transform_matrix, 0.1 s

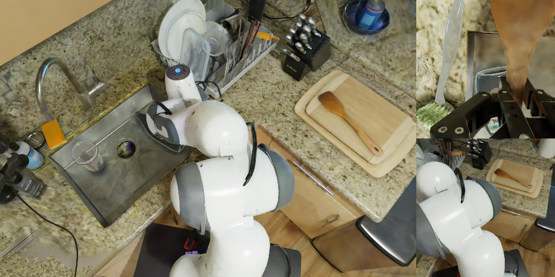R 516 206 68, -1 -2 -100, -84 54 0, 21. Camera 1 32 1081, 44 8 -90, 18 -98 0
matrix: -0.539 -0.842 -0.015 0.516 -0.842 0.539 -0.015 0.206 0.021 0.004 -1.000 0.068; gripper: 0.021

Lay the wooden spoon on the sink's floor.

matrix: -0.601 -0.799 -0.015 0.518 -0.799 0.602 -0.011 0.253 0.018 0.005 -1.000 0.060; gripper: 0.000
